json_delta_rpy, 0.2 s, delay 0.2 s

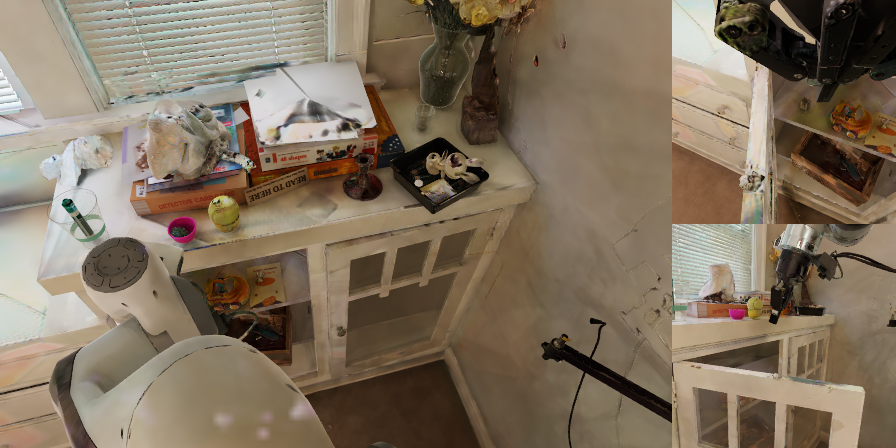R 596 102 26, 31 6 -95, 18 -98 0, 0. Camera 148 -3 747, 55 -30 -78, -48 -88 0

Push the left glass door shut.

{"arm": {"position": {"x": -16.5, "y": 19.3, "z": -9.6}, "rotation": {"roll": 0.0, "pitch": -0.1, "yaw": 1.5}}}
